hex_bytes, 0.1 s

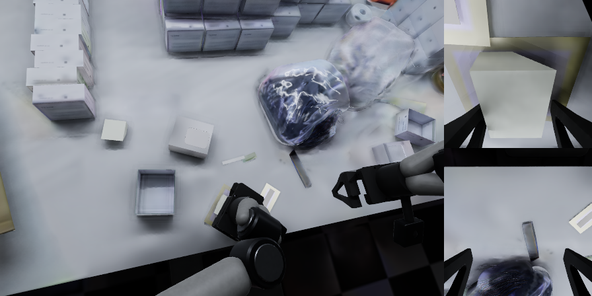R 381 469 78, -1 100 -1, -98 -1 -19, 89. L 127 591 39, -15 99 8, -49 0 -87, 60. Camera 608, 18 93 31, 98 -19 0

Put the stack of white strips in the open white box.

8008008008008008000357EC8097D37F87FF7FE52C
